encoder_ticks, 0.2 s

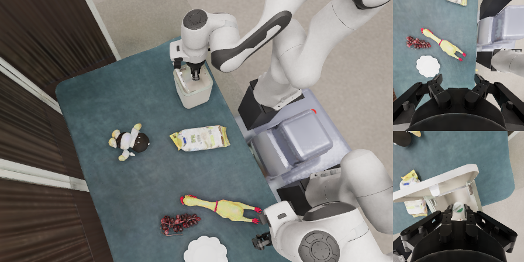R joints -8 -26 -17 -163 -12 137 -42, 317 -390 172, 0 0 -100, -31 -95 0, 28. L joints 0 -40 0 -155 0 113 44, 326 247 290, -2 1 -100, -100 0 2, 85. Camera 517 83 1141, -11 -25 -96, -92 38 1
1956,1751,1850,195,1916,3607,1573,28,2042,1592,2046,290,2052,3337,2550,85

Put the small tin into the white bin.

1957,1736,1851,189,1919,3603,1574,69,2042,1592,2046,290,2052,3337,2550,85
